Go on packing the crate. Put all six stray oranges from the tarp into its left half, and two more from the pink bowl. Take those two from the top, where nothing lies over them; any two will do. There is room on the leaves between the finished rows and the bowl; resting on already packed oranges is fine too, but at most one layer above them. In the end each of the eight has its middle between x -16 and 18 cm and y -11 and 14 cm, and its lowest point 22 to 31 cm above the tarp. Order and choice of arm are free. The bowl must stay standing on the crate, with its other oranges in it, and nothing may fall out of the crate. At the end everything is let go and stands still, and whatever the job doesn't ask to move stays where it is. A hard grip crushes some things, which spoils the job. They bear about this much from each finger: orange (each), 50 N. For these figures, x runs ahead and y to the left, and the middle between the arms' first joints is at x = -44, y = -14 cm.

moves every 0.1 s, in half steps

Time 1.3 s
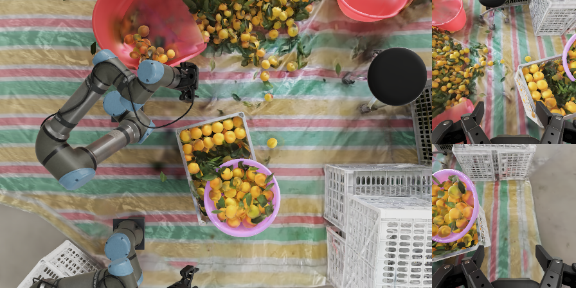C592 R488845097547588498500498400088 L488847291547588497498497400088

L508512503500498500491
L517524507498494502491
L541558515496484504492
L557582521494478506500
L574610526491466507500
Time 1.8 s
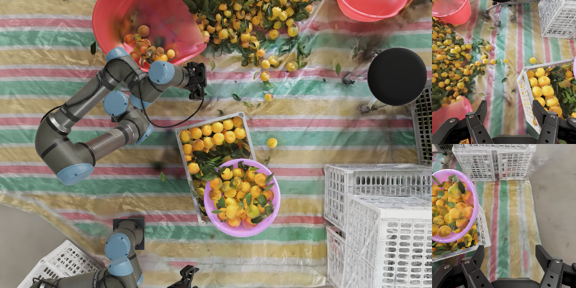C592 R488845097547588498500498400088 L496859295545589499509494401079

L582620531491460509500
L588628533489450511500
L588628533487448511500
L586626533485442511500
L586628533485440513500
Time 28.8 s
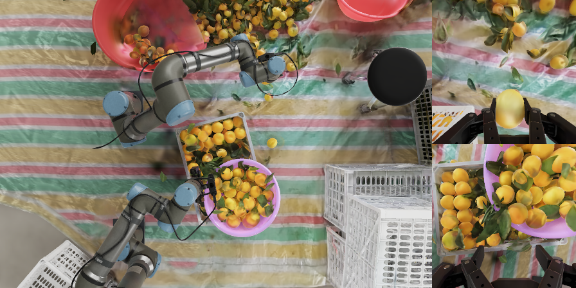C592 R489882187517598500516497401088 L567942309501600496597500525045

R497440355501510482500 L453392388
R497440355501510482500 L449400384496500500490
R499442356501510484500 L447408379496500498490
R499442356501508484500 L444422373494500498490
R499440357501508482500 L442430369
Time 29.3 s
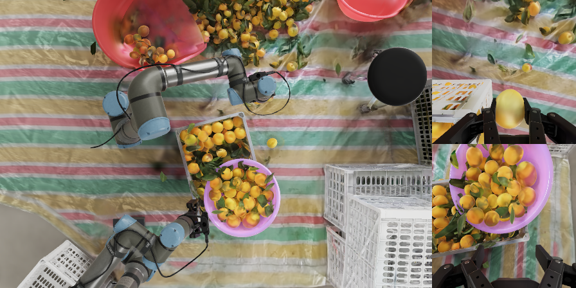C592 R489869154531595500509497400088 L555921282502600493597500525045

R497440357501508482500 L439444363496500500490
R497442355501508484500 L437452361
R497442355501508486500 L435468356496500498490
R497442355501508486500 L435478356496500498490
R497442359501506488500 L437494359
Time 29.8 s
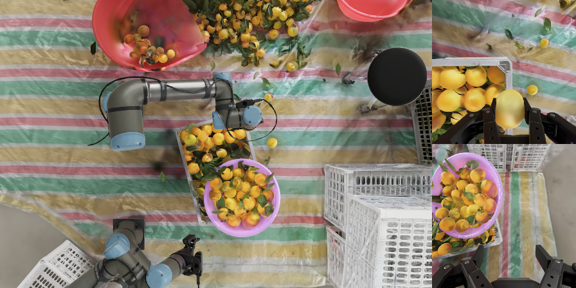C592 R488855120542591498502497400088 L540914250502600490597500525045

R497442365501504490500 L439500363496500500490
R497452387501504492500 L447506383
R497460406500504494500 L456506402
R499474440 L473504436
R499480460 L481502456
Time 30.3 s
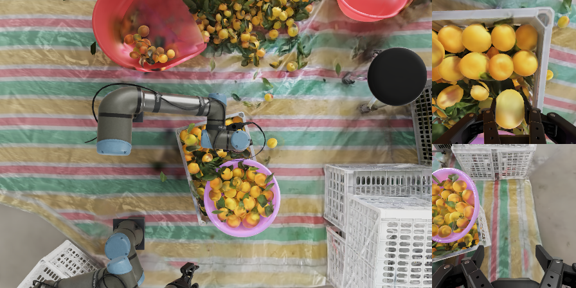C592 R488846098547588497499497400088 L530915227502599489597501525045

R499492484 L493498481
R501494492 L497498492
hold
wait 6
L502512500
L502526500
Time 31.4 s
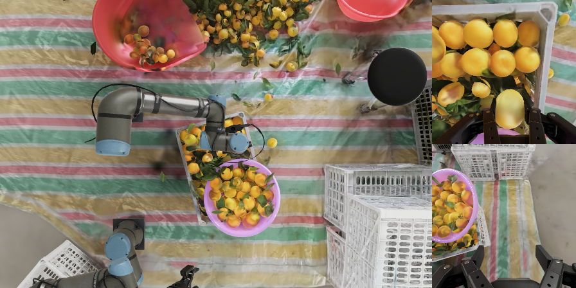C592 R488845097547588498499498400088 L530916225503599489597500525045

L502558498498500498490
L502578496
L500578494
L500564496
L498546496
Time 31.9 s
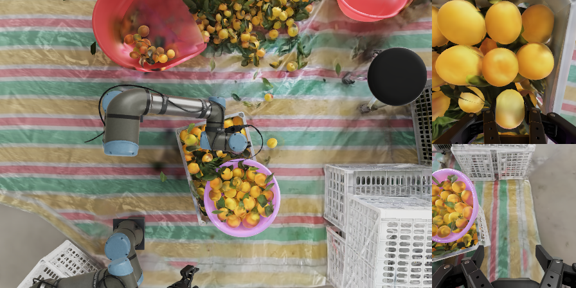C592 R488845097547588498499498400088 L530930225504599488597499525045

L498534496
L498520498500500500514
L498512498500500500510
L498506500500500500510
L498504500500500502505
